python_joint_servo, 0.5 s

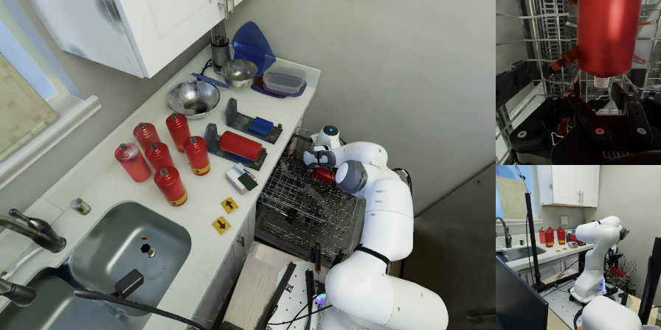R joints 10 78 15 -65 -27 149 -53, 268 -693 -292, 5 -13 -99, 3 99 -12, 49. Camera 249 197 878, 25 -50 -83, -89 -45 0
arm.servo_j([0.174, 1.362, 0.268, -1.137, -0.464, 2.600, -0.922])
arm.gripper.move(0.049)

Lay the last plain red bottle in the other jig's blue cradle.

arm.servo_j([0.113, 1.085, 0.147, -1.623, -0.573, 2.916, -0.807])
arm.gripper.move(0.088)
